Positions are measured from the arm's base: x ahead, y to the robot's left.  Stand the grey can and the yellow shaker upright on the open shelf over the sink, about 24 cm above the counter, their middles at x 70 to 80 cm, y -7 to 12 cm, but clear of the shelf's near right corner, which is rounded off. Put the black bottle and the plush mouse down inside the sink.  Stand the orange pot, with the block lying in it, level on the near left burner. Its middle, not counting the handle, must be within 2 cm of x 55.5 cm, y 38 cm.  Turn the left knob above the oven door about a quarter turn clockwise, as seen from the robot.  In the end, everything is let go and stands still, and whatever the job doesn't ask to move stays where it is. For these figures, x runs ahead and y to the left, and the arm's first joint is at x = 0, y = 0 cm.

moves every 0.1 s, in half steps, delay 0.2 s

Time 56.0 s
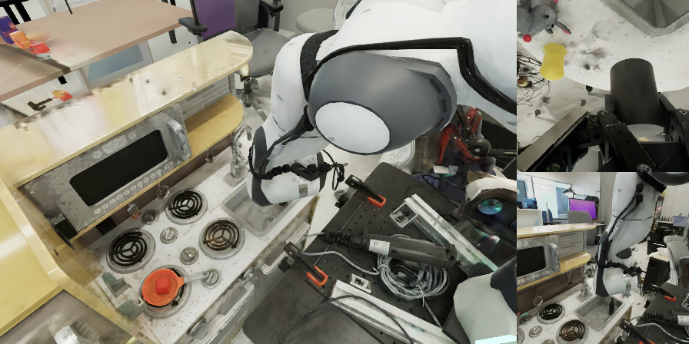C549 R520658419498574567400499499043e536531319

R464350423495460496490
R461340424497460497490
R458338428497458497490e588344442
R456340429497458497490
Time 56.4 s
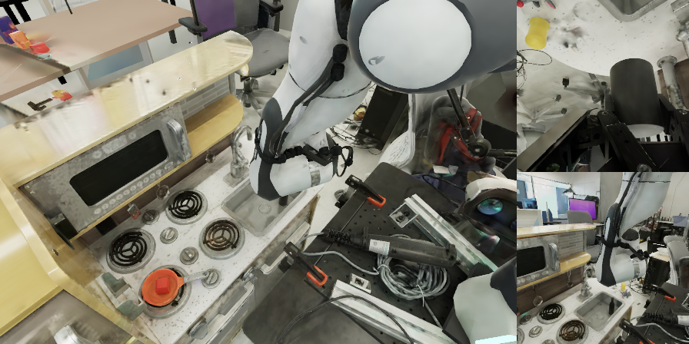C549 R513641411487574566402499482043e542512315

R449374444495462496490
R441408456494466494490
R435434473496470494490
R427454491497470495490
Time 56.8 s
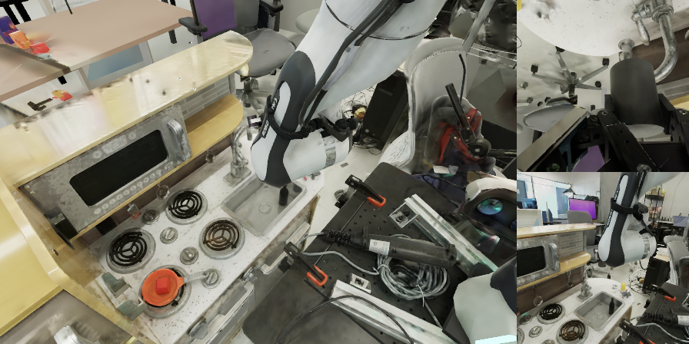C549 R503621402475574562407498464043e551497309

R419468503499472496490
R415476515499472496490
R419486537499478496490
R428494553499482496490
